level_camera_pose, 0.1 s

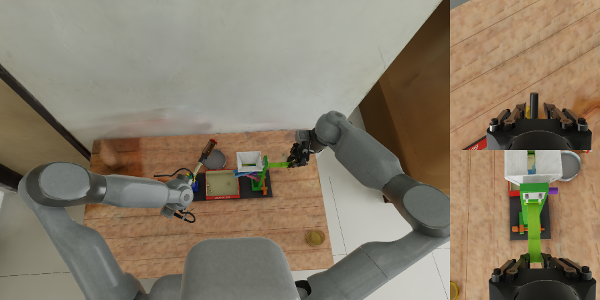R 257 1055 456, -25 97 -1, -4 0 100, 20. L -198 1128 308, -19 98 10, -89 -21 41, 32. Camera 1272, 0 90 44, 100 0 0
R564764364475597499496500600020 L451782327481598510411479541032

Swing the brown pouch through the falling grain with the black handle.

R564764364475597499496500600000 L450778327491599507406489532032
